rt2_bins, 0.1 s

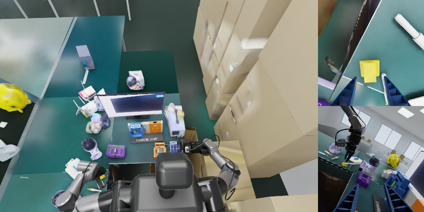R 333 -62 238, -1 100 4, 87 -1 49, 42. L 206 480 56, -1 0 -100, -50 86 0, 43. Camera -94 36 1450, 55 -3 -83, -5 -100 0

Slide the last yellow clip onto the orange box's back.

0 128 128 128 128 128 128 149 128 127 124 129 128 129 149
